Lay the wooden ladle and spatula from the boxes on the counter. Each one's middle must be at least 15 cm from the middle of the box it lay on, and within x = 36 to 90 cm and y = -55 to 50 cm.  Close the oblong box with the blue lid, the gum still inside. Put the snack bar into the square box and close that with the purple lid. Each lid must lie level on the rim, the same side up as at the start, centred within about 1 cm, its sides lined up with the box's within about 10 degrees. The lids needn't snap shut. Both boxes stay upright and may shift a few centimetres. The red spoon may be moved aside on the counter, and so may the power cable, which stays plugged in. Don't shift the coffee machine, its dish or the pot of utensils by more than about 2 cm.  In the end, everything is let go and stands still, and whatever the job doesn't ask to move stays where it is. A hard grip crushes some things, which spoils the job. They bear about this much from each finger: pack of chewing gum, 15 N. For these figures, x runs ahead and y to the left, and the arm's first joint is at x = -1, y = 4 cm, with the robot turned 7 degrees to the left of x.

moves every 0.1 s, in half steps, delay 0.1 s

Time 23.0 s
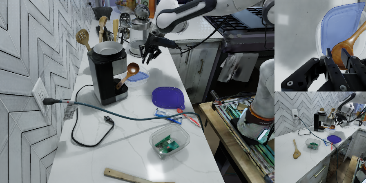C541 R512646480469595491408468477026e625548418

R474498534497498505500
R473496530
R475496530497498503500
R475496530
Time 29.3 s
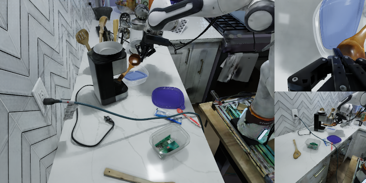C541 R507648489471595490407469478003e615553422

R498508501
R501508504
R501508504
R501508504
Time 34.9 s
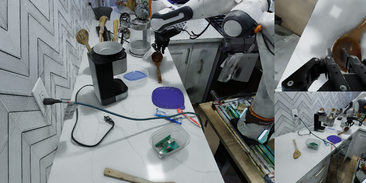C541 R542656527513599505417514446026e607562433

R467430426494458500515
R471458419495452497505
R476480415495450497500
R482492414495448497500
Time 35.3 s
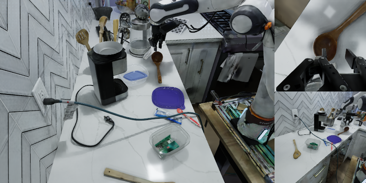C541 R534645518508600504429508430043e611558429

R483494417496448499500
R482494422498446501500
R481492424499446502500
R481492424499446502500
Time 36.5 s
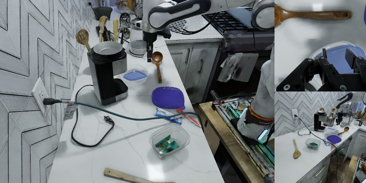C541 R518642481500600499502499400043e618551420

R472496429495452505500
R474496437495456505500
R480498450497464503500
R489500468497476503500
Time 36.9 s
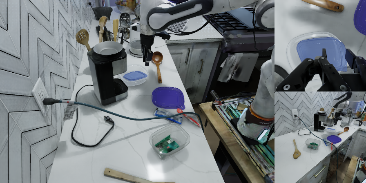C541 R513641471497600496526497404043e619550418

R493500475499482502500
R494500479499484502500
R494498479499484502500
R492498479498486501500
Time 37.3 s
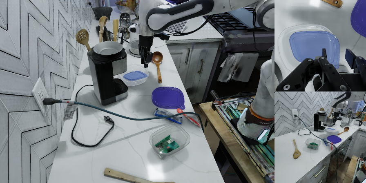C541 R511641466497600494536496407043e619550418

R492500479498488501500
R493500481498488501500
R493500481498488501500
R494498485498490501500
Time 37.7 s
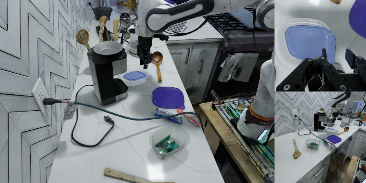C541 R509641463496600493543496410043e619550417

R497498490498494501500
R499498496
hold
hold
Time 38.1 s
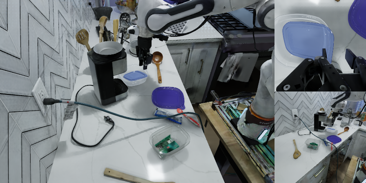C541 R509641462496600493546495411043e619550417

hold
R499524498
R498546494
R497570490501500498500
R495586491
R492592494
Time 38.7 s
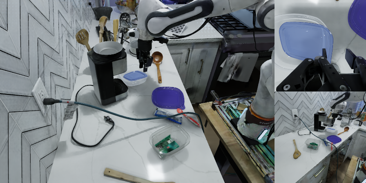C541 R509646460496600492546495411043e618550417

R493590498
R494564502
R495538504
R495518504
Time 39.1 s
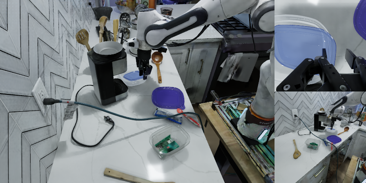C541 R509657459497600492546495411043e615552417

R494506502
R494506502500500500460
R494506502500500500460
R494506502500500500462
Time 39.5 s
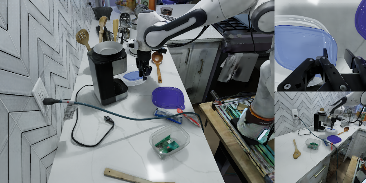C541 R509658460497600493546495411034e614552417

R494506502502500499472
R496506501502500499483
R496506501500500500485
R498506501499500498486
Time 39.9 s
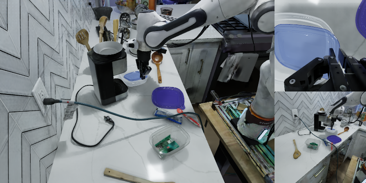C541 R508658460497600493546495411015e614552417

R498506501499500498486
R499504502
R499504502
R500504500
R500504500
R502504499
R502504499
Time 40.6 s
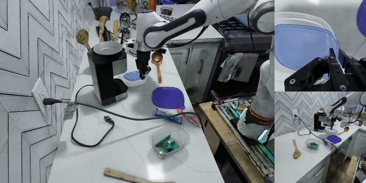C541 R508658460497600493546495411015e614553417

R504504499
R504502499
R510480493502500499490
R519458484504500501490
R524446481517500508490
R531436479527500513490
R538430479537502521490
R544430477540504524490
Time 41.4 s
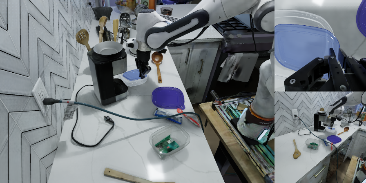C541 R508655459495600500548502412014e617551416

R547434476539504529490
R547438476539504529490
R542450480527502524490
R534462482516502519490
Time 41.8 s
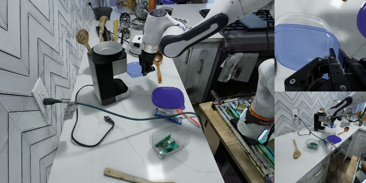C541 R511649457486597519546524415014e627546412

R525470487506502513490
R517474495503502512490
R512476497503502510490
R510478497505502509490
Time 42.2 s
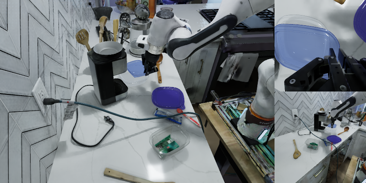C541 R513647456483596522546528415014e633544412

R512478499504502507490
R512484497
R507490496
R503496497
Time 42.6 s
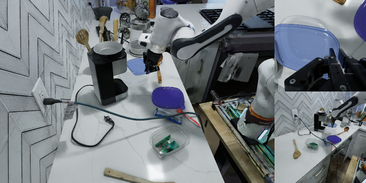C541 R514645456480595524544531416014e636543411

hold
R494504500
R494504502
R492504502
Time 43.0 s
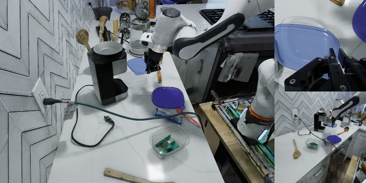C541 R515644455479595524544531416014e637543411

R492504502
R495504504
R493504504
R493502504
R495500504
R495496504
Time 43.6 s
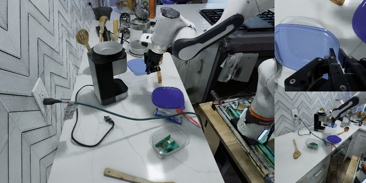C541 R515645455480595524544531416014e637543411

R497496503
R497496503
hold
hold
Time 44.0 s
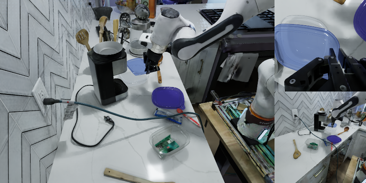C541 R514644455479595525544531416014e636543411

hold
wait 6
R504500470499512498490
R504502441498522499490
R505500415499532498490
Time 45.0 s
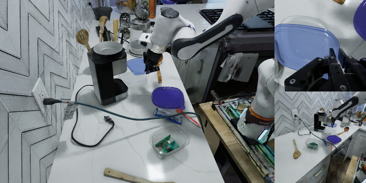C541 R514645455480595525541531414014e636543411

R505498399500536500490
R507496398502538499490
R510494402502538499490
R513492405502538499490
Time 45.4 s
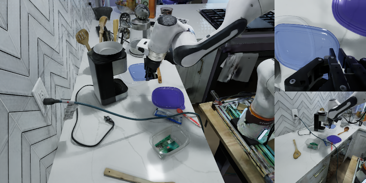C541 R514646440485595527526530408014e636543409

R512492407500538500490
R512494407502538499490
R510496408502540499490
R508498409502540499490
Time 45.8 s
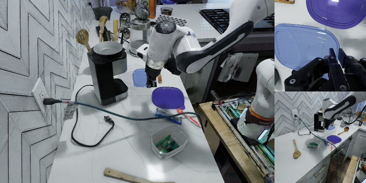C541 R515645426490595529508530405014e635544406

R503500408502540499490
R501502408501538498490
R501504408501538498490
R501504406501538498490
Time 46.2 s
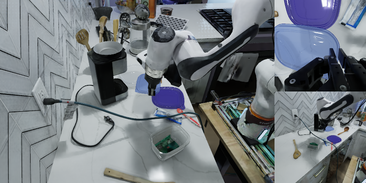C541 R516645412496595531489530405014e633544404

R502504402499540498490
R503504399499540498490
R505504397497540497490
R505504397497540497490
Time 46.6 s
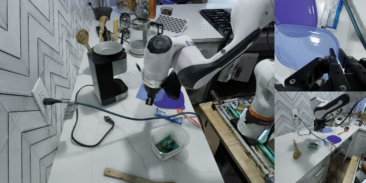C541 R516645399501595533471531410014e628546401

R504506395497540497490
R504506395497540497490
R505506393496540495490
R505504393496542495490
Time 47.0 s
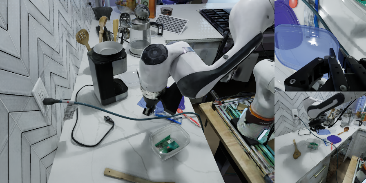C541 R517645384507595532454531417014e623548398

R503504393496542495490
R503504393496540495490
R503504393496540495490
R505504393496540495490
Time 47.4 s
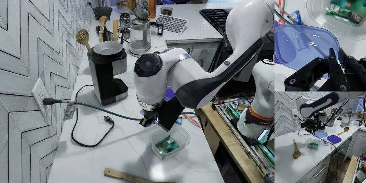C541 R517645370513595530438531428014e617552393

R506504395496540495490
R505504420496528495490
R503506429496526495490
R505508436495524495490
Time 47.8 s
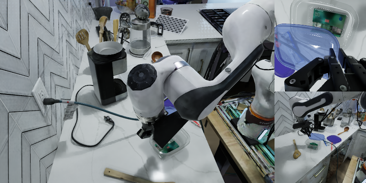C541 R518646357517595527427531439014e612556389

R506506438495522495490
R507506444495518495490
R509512456496514495490
R509516466496510495490
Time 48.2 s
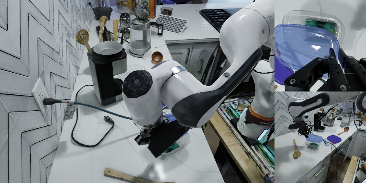C541 R517647351519595525421530447014e609558387

R511520474496508495490
R510520476496506495490
R511518478495504495490
R508518477495504495490
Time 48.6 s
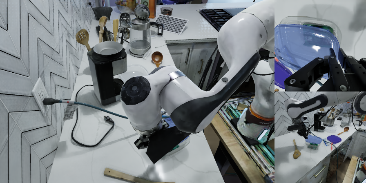C541 R517650349521595525419531450014e607560386

R508516477495504495490
R506512478495504497490
R507508479493502498490
R507506479493502498490
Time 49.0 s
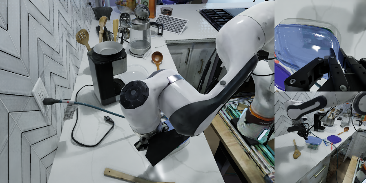C541 R518652348522594525419532451014e606560385

R505502480493502498490
R505502482493502498490
R505502482493502498490
R504504484
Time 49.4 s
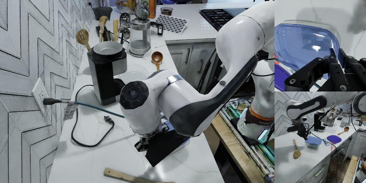C541 R518652348522594524419532451014e606561385

R501504489
R500502494
hold
hold
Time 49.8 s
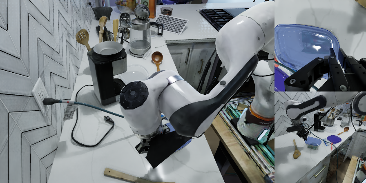C541 R519652346523595522419532450014e606561385

hold
hold
hold
hold
hold
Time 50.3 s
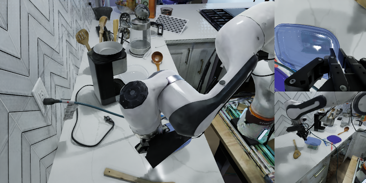C541 R518652346523595522419531450014e606561385

hold
R498508501
R498516501
R498520501
R501522502
R501518502
R501514502
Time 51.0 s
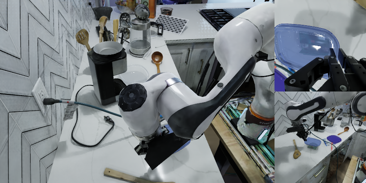C541 R518654346523595522419531450014e605561385

R501512502501500502517
R501510502501500502517
R501510502501500502517
R503508503500498500507
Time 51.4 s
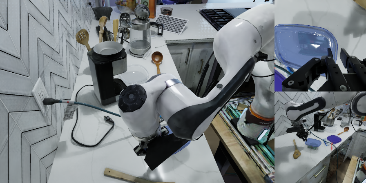C541 R518655345523595522419531450027e605562385

R505506505
R505504505
R505502505
R504498505
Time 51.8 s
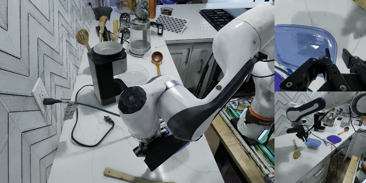C541 R518656345523595522419531450031e605562385

R504496505
R501496504
R501494504
R499460513499496502500
R497426519497492503500
R506426544495486504500
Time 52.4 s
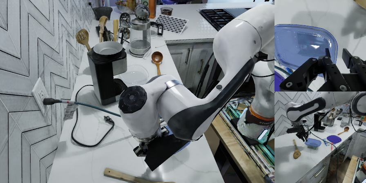C541 R518655346522595521419530450031e606561385

R519440567493482504500
R535462588492478502500
R541480594491478505500
R543490594489476505500
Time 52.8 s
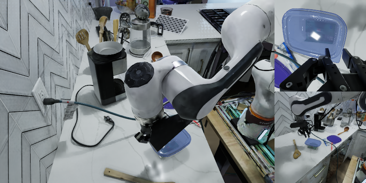C541 R518646354518596519422526442031e612555390

R544494591489476505500
R546496589487476506500
R545496587487476506500
R545500585485476506528
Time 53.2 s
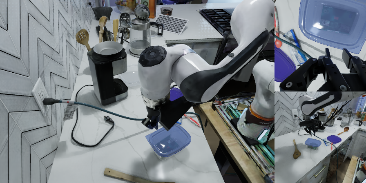C541 R522645368513598517429521433031e623548396

R545502585485476506528
R542506584485478506525
R540508582485478506515
R537512581486476508505
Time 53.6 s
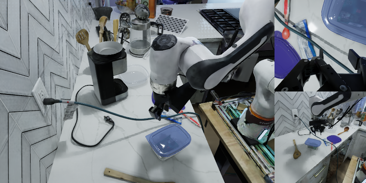C541 R528646381509599512436515425056e634544401

R537514579486476508500
R533514572486478508500
R530512562487480506500
R522508550489482505500
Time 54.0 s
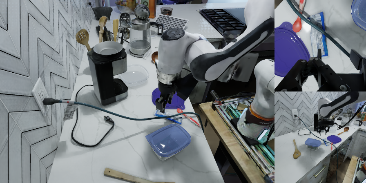C541 R533649394504600507444508418059e642542404

R512502530493488504500
R508500523493490504500
R505500517493490504500
R503500518493490504500
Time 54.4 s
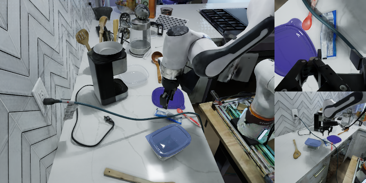C541 R536650400503600504449505414059e647542406

R502500520495492504500
R499498519494492502500
R499498517494492502500
R498498515494494502500
